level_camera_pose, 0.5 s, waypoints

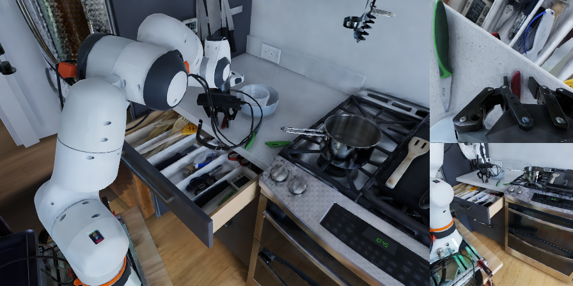R 26 705 911, 7 100 -2, -97 8 25, 40. Camera 720, 0 66 75, 100 1 0
R506676478507600498403508525040

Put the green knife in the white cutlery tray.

R509664475507600498404508526040
